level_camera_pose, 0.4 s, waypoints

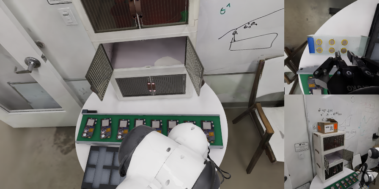R 72 1103 262, 0 100 0, -100 0 4, 30. Camera 1166, -13 84 53, 99 15 0
R518776316500600500400500504030

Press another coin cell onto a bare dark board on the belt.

R517775314500600500400500509030
